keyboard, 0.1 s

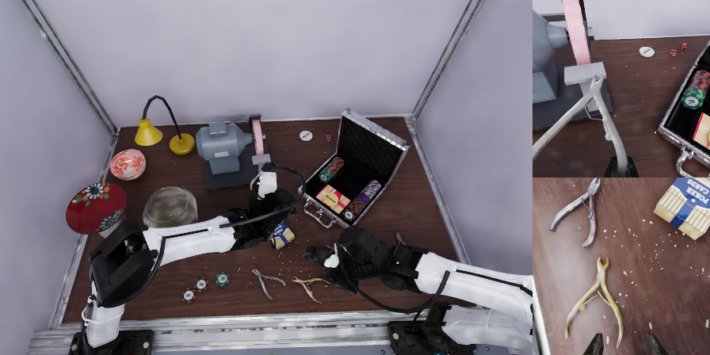R 142 814 247, -53 83 17, 29 -1 96, 35. L 5 739 456, 14 46 88, 99 -5 -13, 7. Camera 882, -2 83 56, 100 2 0

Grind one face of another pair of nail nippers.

L> x7
